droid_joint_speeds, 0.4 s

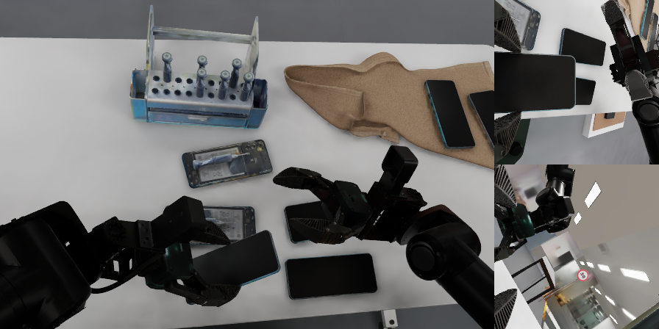R joints -21 -25 40 -73 -57 3 67, 396 44 177, 4 97 26, 86 10 -49, 94. L joints -45 70 -77 -116 45 14 -34, 311 94 87, 1 -80 -61, -97 -14 18, 74. Camera 152 207 889, 38 -16 -91, -6 -99 15

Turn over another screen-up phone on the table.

[0.02, 0.04, -0.02, 0.05, -0.08, -0.01, 0.06, 0.00, 0.20, -0.02, 0.09, 0.38, 0.49, -0.64, -0.23, 0.41]
